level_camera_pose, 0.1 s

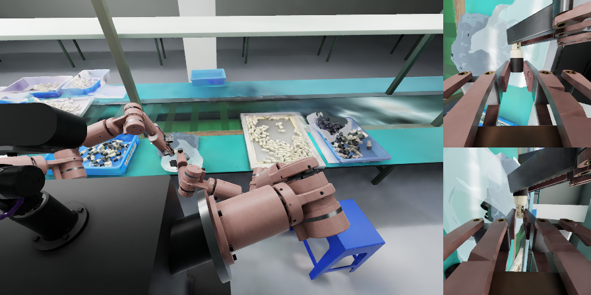R -211 657 635, -27 34 90, -7 -94 33, 12. L -258 650 629, 15 94 29, 22 26 -94, 22. Camera 768, 0 70 71, 100 0 0
R447664409473534590493406533012 L435663407515594529522526406022

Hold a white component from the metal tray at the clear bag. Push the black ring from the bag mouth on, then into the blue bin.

R447664409473534590493406533030 L435662408515594530521526406000
